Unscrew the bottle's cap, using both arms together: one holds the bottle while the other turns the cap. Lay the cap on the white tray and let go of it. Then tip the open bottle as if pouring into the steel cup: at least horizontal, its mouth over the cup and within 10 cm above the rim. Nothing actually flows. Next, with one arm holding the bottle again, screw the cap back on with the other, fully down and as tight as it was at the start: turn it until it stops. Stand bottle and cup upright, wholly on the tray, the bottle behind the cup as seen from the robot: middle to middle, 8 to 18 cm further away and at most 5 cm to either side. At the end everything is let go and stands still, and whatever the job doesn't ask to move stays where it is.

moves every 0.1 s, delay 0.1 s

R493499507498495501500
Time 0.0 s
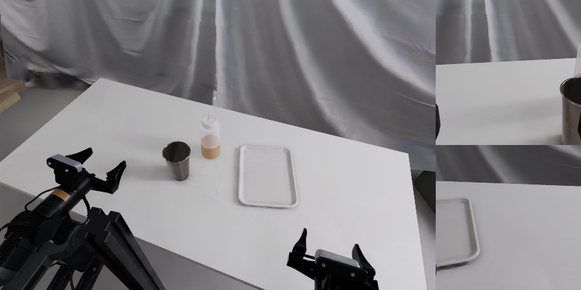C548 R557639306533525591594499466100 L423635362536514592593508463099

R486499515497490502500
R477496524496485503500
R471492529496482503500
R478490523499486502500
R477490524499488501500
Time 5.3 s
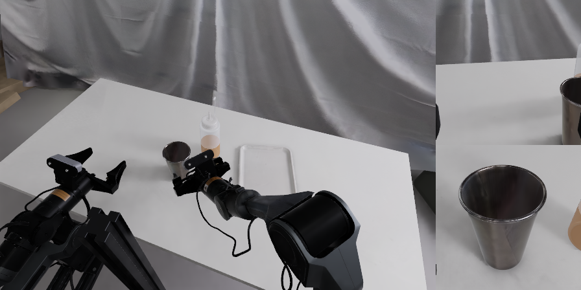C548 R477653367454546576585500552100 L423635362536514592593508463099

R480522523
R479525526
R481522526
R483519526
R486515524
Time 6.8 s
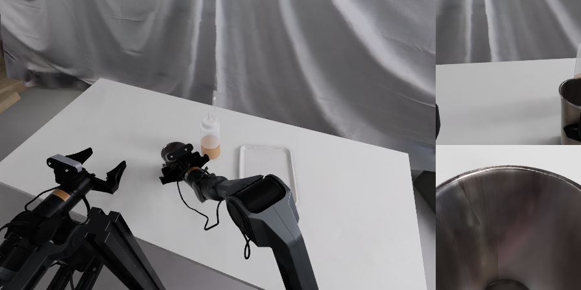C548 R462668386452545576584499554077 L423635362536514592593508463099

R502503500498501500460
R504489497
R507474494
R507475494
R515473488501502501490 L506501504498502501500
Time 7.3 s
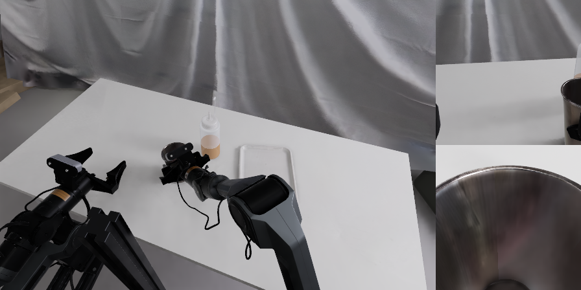C548 R463667384453548574584499554077 L423635362536514592593508463099

R523475480502503502490 L513502508496505501500
R530477474502503502490 L518502511495507501500
R523479483503503502490 L514499508497505500500
R523481484504503503490 L519498511497506500500
R526484480504503503490 L526499515496508500500
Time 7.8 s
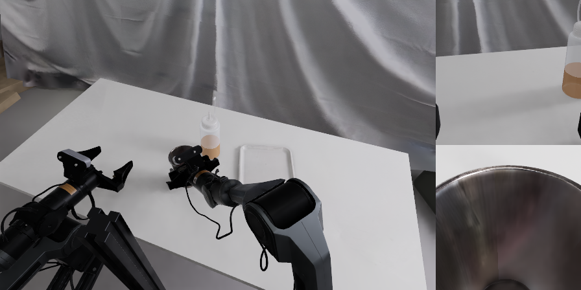C548 R471661375455550574585499553077 L427638365541521589590508457099

R531486475504503503490 L532500519495509500500
R524486482504503503490 L525497515497507499500
R522488482504502503490 L527498516497506499500
R524489480504502503490 L531502519496507499500
R527491477504502503490 L535504521496508499500
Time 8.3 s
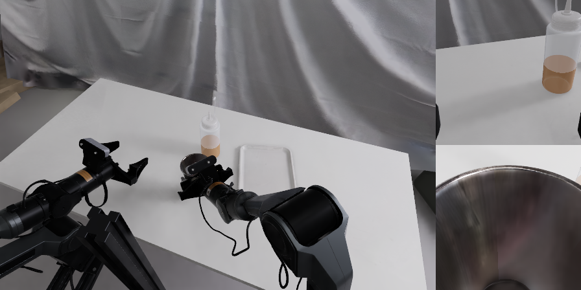C548 R481660366457550575587499550077 L438640371549530582584507447099

R526493477504502502490 L537504523498509498500
R524494479504502502490 L539506523499510499500
R522495481504502502490 L538506522499509498500
R519498483504502503490 L537507522500509498500
R517500485504502503490 L537509522500509497500
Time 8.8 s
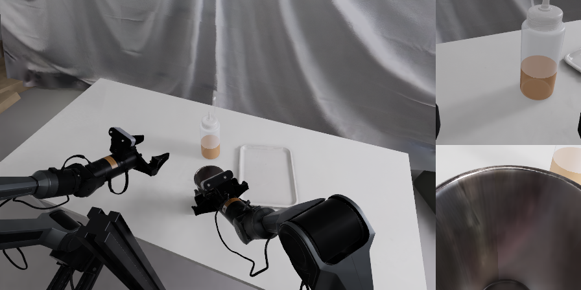C548 R491662355459549577588499548077 L452645380557535574578505437099

R514501487504502502490 L537509521500509497500
R511502492503501502490 L536510521501508496500
R507503496503501502490 L533510519501507496500
R505505499503501502490 L529509517502507496500
R504505498 L524507514502506496500
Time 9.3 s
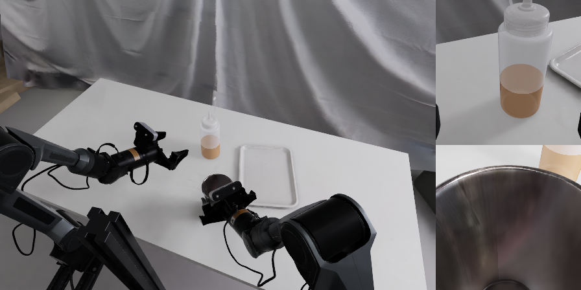C548 R495665351460548578589499546077 L465651389565534567571502430099

R503502499 L516503508502504497500
R502501499 L513502506501503497500
R502500500 L512503507501503498500
R502500500 L513503507501503498500
R502500500 L512503506501503498500
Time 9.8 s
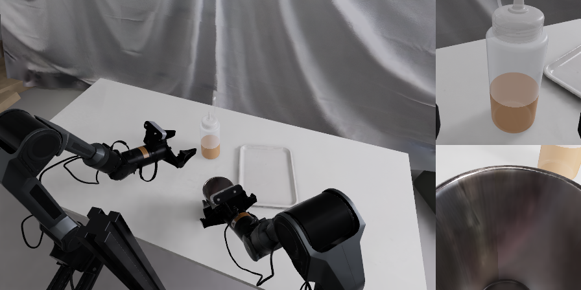C548 R496667351460547578589499546077 L471653392569532565568501426099

R502500499 L511502505501503497500
R501500499 L510502504501503498500
R501499500 L510502504501502498500
R501499500 L509502504501502498500
R502499500 L507501503
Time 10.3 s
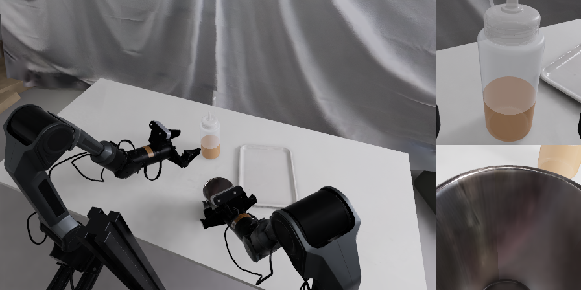C548 R496668351460547579589499546077 L474655394572530563565501424099

R502499499 L505499502
R502499499501500501523 L503499501
R502499499501500501523 L503499501
R502499499501500501518 L503499500
R502500498 L503499500
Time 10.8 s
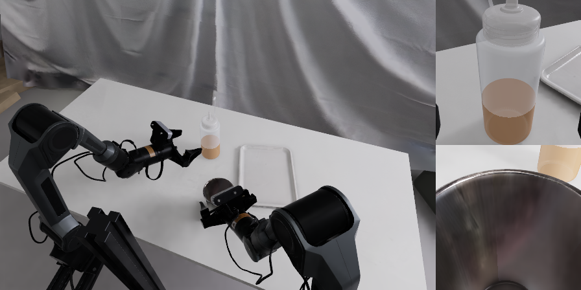C548 R496668351459546579589499546097 L475655395572530562565500424099

R502501498 L502498500
R501501498 L502499500
hold
hold
hold
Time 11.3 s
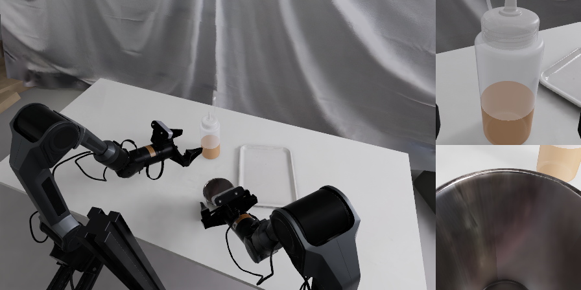C548 R497668351459545579589500546098 L476655395573529562565500424099

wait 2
R503496493 L508509508499501500500
R507492487 L517519516499502500500
R506492489 L514516514
R508487485 L517517515500502500500
R511484480 L520519518501503500500
R509486483 L517515514
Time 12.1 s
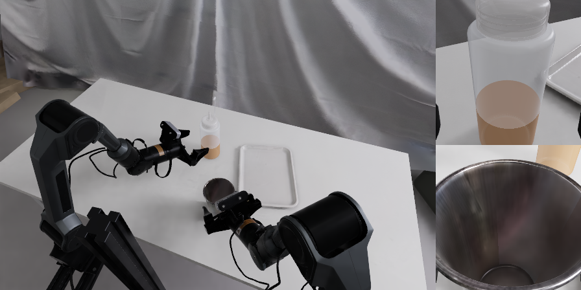C548 R499666345459546579589500546098 L482662401574530560563499422099

R509483481497501502500 L517512514
R510478477495502504500 L519510516
R511475475492504506500 L520509517
R511476478490506507500 L518509516
R509477487488507507500 L512508512
